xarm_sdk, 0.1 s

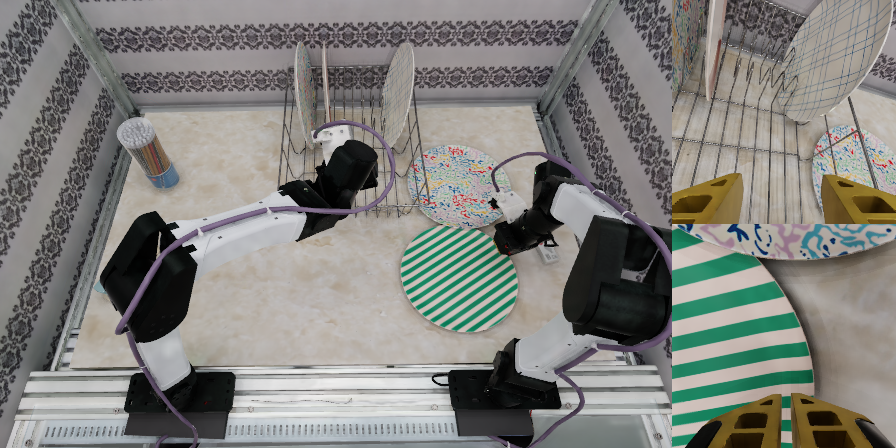R 289 -360 46, 14 10 -99, 33 -94 -4, 3. L 406 -31 208, 87 -22 -45, -3 -92 39, 37. Camera -111 1 849, 50 1 -87, -1 -100 -1
right.set_servo_cartesian([289.1, -360.0, 46.3, -177.4, -9.3, 19.2])
right.set_gripper_position(23)
left.set_servo_cartesian([406.2, -31.4, 208.2, 139.0, -53.8, 33.2])
left.set_gripper_position(335)

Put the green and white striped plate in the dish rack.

right.set_servo_cartesian([289.3, -360.2, 46.2, -177.4, -9.3, 19.2])
right.set_gripper_position(20)
left.set_servo_cartesian([349.1, -28.7, 178.9, 141.6, -42.9, 29.2])
left.set_gripper_position(369)
